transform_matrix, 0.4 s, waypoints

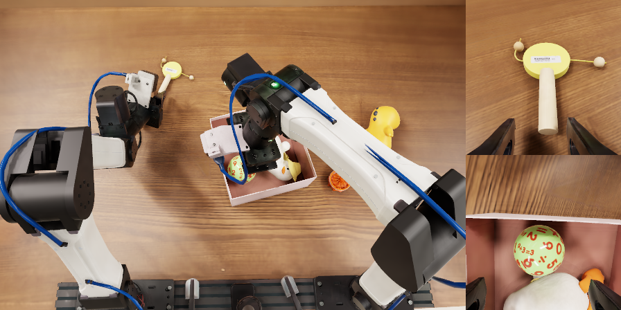R 275 0 135, -8 24 -97, 96 28 -2, 73. L 479 212 25, 82 -30 -48, -35 -94 -1, 38. Camera 64 29 785, 31 -1 -95, -2 -100 1
right matrix: -0.265 0.961 -0.085 0.275 0.930 0.277 0.240 0.000 0.254 -0.015 -0.967 0.135; gripper: 0.073
left matrix: 0.450 -0.349 0.822 0.479 -0.180 -0.937 -0.299 0.212 0.875 -0.013 -0.484 0.025; gripper: 0.038

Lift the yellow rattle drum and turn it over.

right matrix: -0.269 0.960 -0.076 0.275 0.928 0.280 0.245 0.000 0.256 -0.004 -0.967 0.137; gripper: 0.074
left matrix: 0.465 -0.348 0.814 0.488 -0.178 -0.938 -0.299 0.206 0.867 -0.006 -0.498 0.010
